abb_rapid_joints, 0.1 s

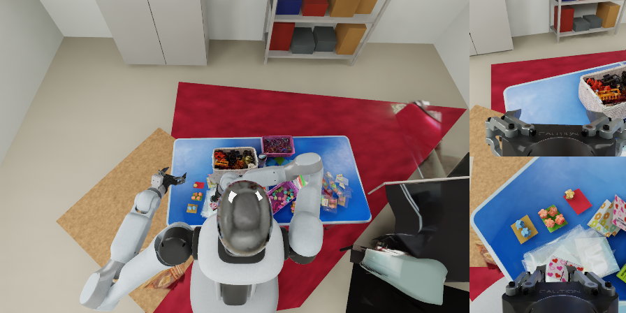R joints 14 73 -77 105 122 -36 44, 297 129 113, 2 32 -95, 78 -60 -18, 28. L joints 102 -39 -54 -126 -51 32 2, 417 316 242, 77 -24 -59, -30 -95 -1, 101. Camera -117 35 1432, 46 -2 -89, 0 -100 2
T_ROB_R: MoveAbsJ [13.7,72.8,-77.4,105.1,121.9,-36.0,43.8], vmax, fine, tool0;
T_ROB_R: g_MoveTo 28.2;
T_ROB_L: MoveAbsJ [101.7,-38.9,-53.7,-126.5,-51.1,32.3,2.1], vmax, fine, tool0;
T_ROB_L: g_MoveTo 101.0;

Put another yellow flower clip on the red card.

T_ROB_R: MoveAbsJ [19.2,68.3,-82.3,108.4,118.1,-36.0,36.8], vmax, fine, tool0;
T_ROB_R: g_MoveTo 27.3;
